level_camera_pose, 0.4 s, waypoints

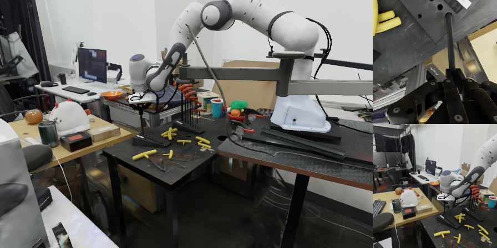R -262 434 1284, -9 92 39, -97 0 -23, 11. Camera 594, 0 37 93, 100 1 0
R435609571491592539403500477011

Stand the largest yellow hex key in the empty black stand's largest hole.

R437607563487580559402500479000
